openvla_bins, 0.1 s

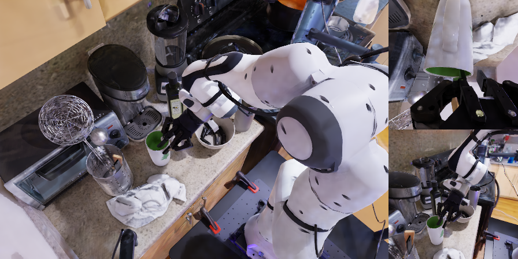R -103 62 958, -68 68 29, 59 73 -34, 27. Camera 1013, 1 -50 -86

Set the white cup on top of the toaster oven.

128 128 128 128 128 128 69
